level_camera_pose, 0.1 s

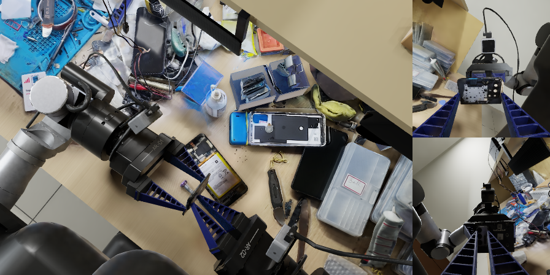R -11 722 26, -67 -23 70, 51 55 66, 17. L -23 744 45, 83 -11 -54, -51 -54 -67, 67. Camera 987, 0 98 18, 100 0 0
R497680257433477570551555566017 L494686261583489446449446433067

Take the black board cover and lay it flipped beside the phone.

R497681256433477570551555566032 L494686261583489445449446433061
